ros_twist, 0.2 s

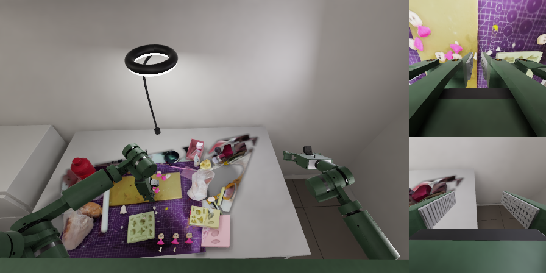R 671 -429 174, 75 -2 -66, -2 -100 2, 85. L 504 235 51, 0 0 -100, -99 -15 0, 16. Base. Camera 114 -2 905, 67 -1 -74, 0 -100 1

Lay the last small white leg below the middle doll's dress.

right_twist: {linear: {x: 0.000, y: 0.000, z: 0.000}, angular: {x: 0.00, y: 0.00, z: 0.00}}
right_gripper: {position: 0.085}
left_twist: {linear: {x: 0.032, y: 0.020, z: -0.012}, angular: {x: 0.01, y: 0.00, z: -0.17}}
left_gripper: {position: 0.018}
cmd_vel: {linear: {x: 0.000, y: 0.000}, angular: {z: 0.00}}
